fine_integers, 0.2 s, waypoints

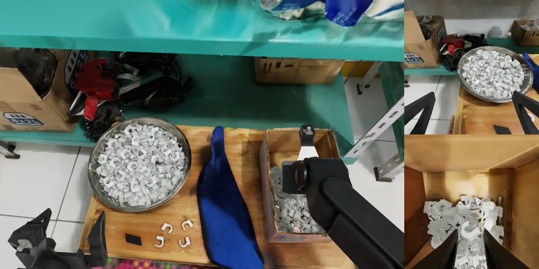R 579 -202 49, 28 0 -96, 4 -100 1, 33. L 437 238 165, 93 2 -38, 2 -100 -1, 99. Camera 340 -21 711, 46 6 -89, 8 -100 -3
57870,-20201,4890,31014,600,4386,3259,43713,23771,16549,-25893,-149,-17423,9943

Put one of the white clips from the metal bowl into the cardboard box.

58071,-19902,4889,31075,429,4398,3418,43713,23757,16549,-25895,-138,-17423,9941
